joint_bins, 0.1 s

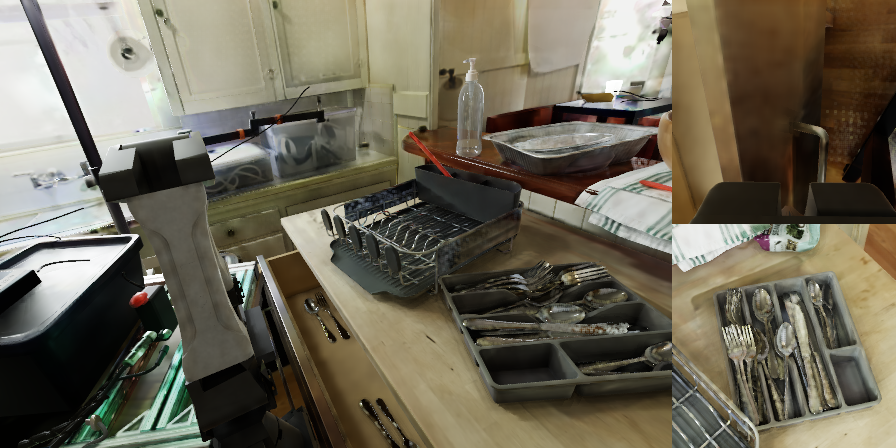R joints -88 112 41 -19 -27 3, 87 -208 -74, 45 2 -89, -89 3 -45, 0. Camera 51 -532 444, 30 85 -43, 92 -38 -11

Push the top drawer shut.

133 129 126 137 120 136 0
